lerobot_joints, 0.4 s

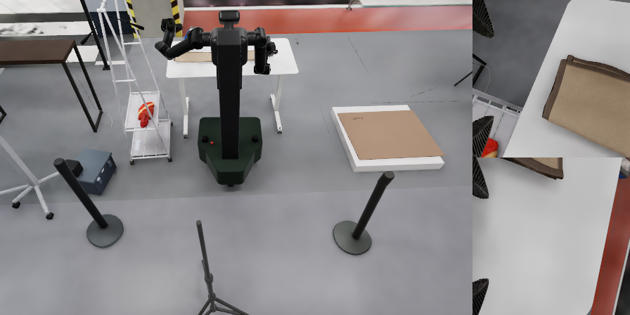R joints -7 -3 -13 -104 31 54 31, 532 -388 22, 72 -10 -69, 6 -98 21, 95. L joints -20 57 -6 -98 -45 28 -90, 483 547 179, 28 20 -94, -89 -31 -33, 95. Camera -2101 32 1717, 63 -3 -77, -3 -100 1
{"right_j1.pos": -6.8, "right_j2.pos": -3.2, "right_j3.pos": -13.1, "right_j4.pos": -104.4, "right_j5.pos": 30.6, "right_j6.pos": 54.3, "right_j7.pos": 31.4, "right_grip.pos": 100, "left_j1.pos": -20.5, "left_j2.pos": 57.3, "left_j3.pos": -5.8, "left_j4.pos": -97.5, "left_j5.pos": -45.3, "left_j6.pos": 28.2, "left_j7.pos": -89.7, "left_grip.pos": 100}

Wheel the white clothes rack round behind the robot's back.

{"right_j1.pos": -6.8, "right_j2.pos": -3.2, "right_j3.pos": -13.1, "right_j4.pos": -104.4, "right_j5.pos": 30.6, "right_j6.pos": 54.3, "right_j7.pos": 31.4, "right_grip.pos": 100, "left_j1.pos": -33.3, "left_j2.pos": 60.9, "left_j3.pos": -22.1, "left_j4.pos": -90.2, "left_j5.pos": -56.0, "left_j6.pos": 22.1, "left_j7.pos": -95.1, "left_grip.pos": 100}
